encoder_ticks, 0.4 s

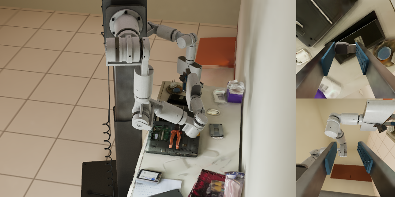R joints -92 101 100 -65 80 99 -28, 299 16 324, -3 99 10, -1 10 -100, 38. L joints -100 -93 138 -84 -10 92 98, 340 217 88, -6 -7 -100, -55 83 -3, 34. Torso joints 414. Base. Camera -61 -1756 1453, 8 81 -58, 100 -9 0
1004,3199,3190,1307,2953,3170,1735,38,914,989,3615,1089,1930,3097,3166,34,414,0,0,2048

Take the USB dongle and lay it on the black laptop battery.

1004,3199,3190,1307,2953,3170,1735,38,903,1000,3655,1104,1971,3090,3175,0,414,0,0,2048
